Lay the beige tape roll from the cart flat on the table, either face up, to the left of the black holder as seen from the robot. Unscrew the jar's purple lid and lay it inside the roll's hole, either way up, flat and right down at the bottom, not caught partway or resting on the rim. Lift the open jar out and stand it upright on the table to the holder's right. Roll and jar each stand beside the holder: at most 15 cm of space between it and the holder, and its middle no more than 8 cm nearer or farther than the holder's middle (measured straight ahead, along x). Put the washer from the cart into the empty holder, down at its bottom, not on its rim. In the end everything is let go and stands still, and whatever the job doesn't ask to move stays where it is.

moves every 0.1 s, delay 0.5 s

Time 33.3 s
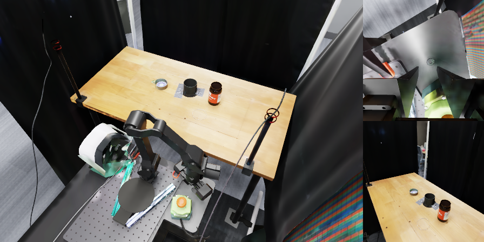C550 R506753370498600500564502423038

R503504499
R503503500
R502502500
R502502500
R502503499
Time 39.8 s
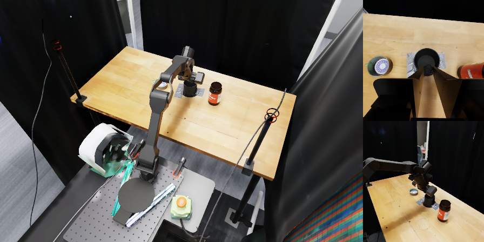C550 R507730523517585549594500467017

hold
hold
hold
R501507502
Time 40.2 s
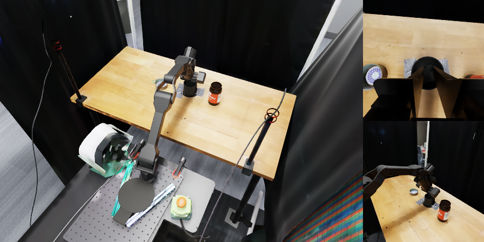C550 R509734527517586549594500467017

R502514505
R503517506
R503518506
R502515505
R501514503
R501512502
R501510502
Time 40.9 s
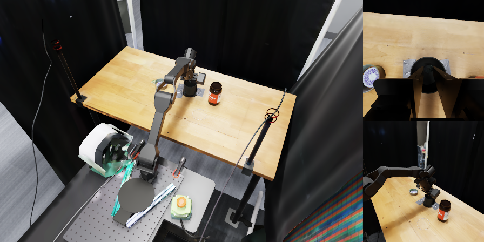C550 R509738528517586549594500467017

R501506501
R500502500
hold
hold
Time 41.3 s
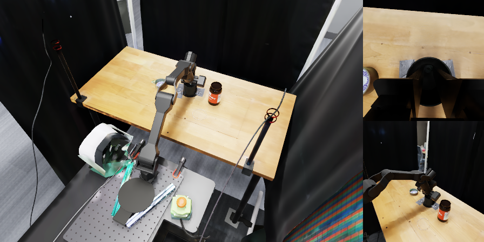C550 R510744530517586549594500467017

R500501500501500500514
R500501500501500500506
hold
R499503499
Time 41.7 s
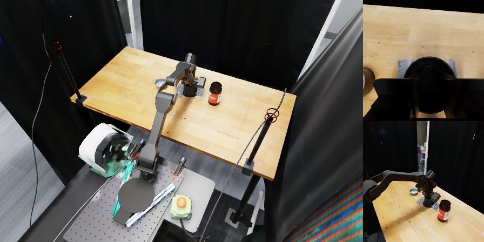C550 R510745530517585549594500467017

hold
hold
hold
hold
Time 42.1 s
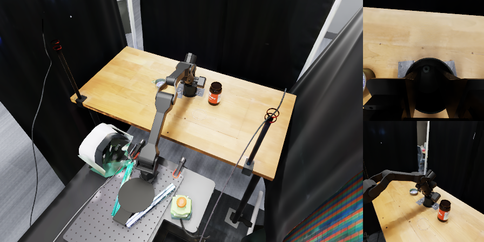C550 R510745530518585550594500467020

hold
R500490497
R498481495
R497469491499500500507
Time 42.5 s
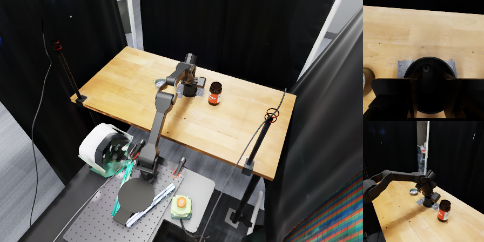C550 R510745530518585550594500467020

R496460490500500499506
R496462487501500499520
R495468485501500500516
R495473484501500500524
R495475484501500500515
R494477485500500500524
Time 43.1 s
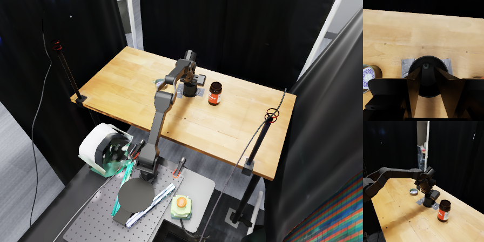C550 R509735527517586549594500467029

R495477486500500500514
R497481489500500500514
R498486493501500500505
R498492496
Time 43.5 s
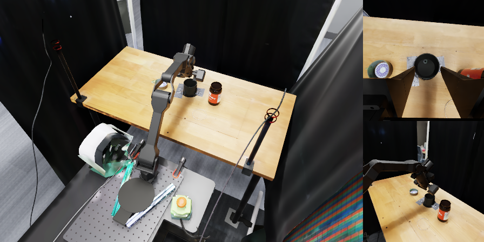C550 R507724521518585549594499467065

R499496499
R500498500
R501497500
R500498501
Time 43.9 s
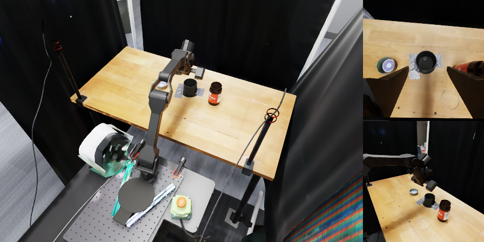C550 R505717517518585549594499467086

R500498501
hold
hold
hold
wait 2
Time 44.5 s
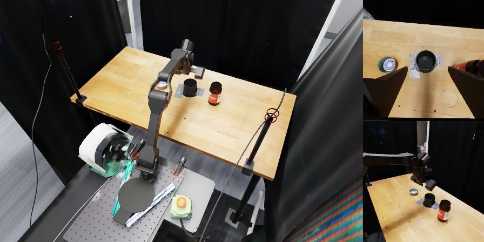C550 R505716516518585549594499467086

hold
hold
hold
hold
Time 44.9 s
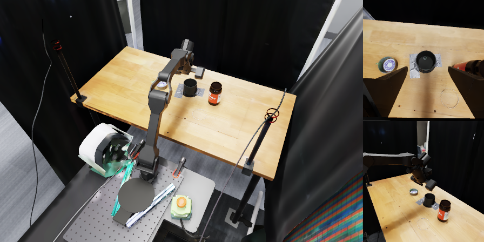C550 R505716516518585549594499467086

hold
hold
hold
hold
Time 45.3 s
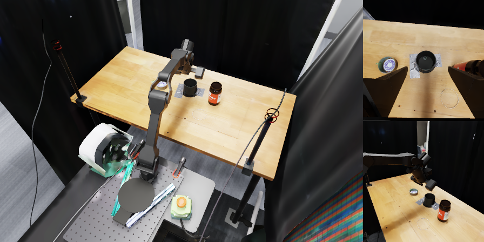C550 R505716516518585550594499467086

hold
hold
hold
hold
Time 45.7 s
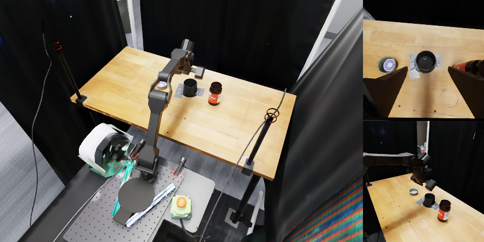C550 R505716516518585550594499467086

done
